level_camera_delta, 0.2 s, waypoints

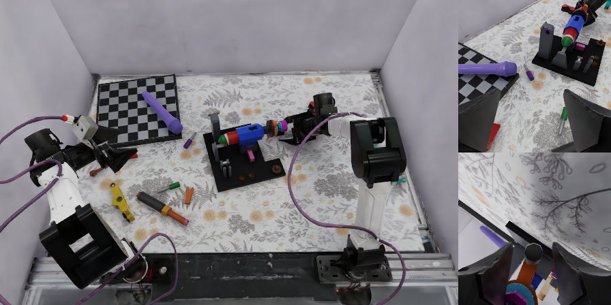R 168 931 641, -50 76 42, 21 58 -79, 47. L -301 727 478, 75 9 65, 66 -1 -75, 79. Camera 963, -2 86 51, 100 2 0

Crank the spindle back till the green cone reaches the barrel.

R500503501499500500499 L499500501501500500499
